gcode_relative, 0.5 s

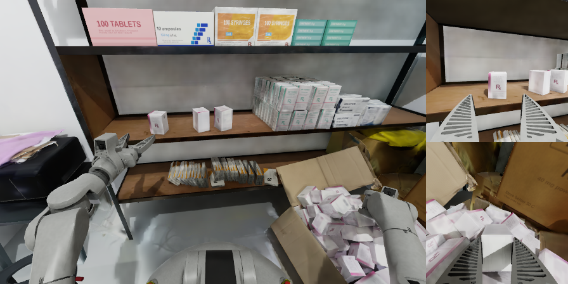R 340 -733 -260, 29 -73 -62, -79 -55 27, 62. L 490 309 63, 99 -12 -1, -12 -99 2, 99. Base. Camera -124 25 387, 87 -1 -49, -1 -100 0

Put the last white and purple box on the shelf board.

T1 G91 G1 X-3.1 Y19.5 Z49.5 A-0.3 B0.0 C0.2 S58.3
T2 G91 G1 X0.0 Y0.0 Z0.0 A0.0 B0.0 C0.0 S100.7
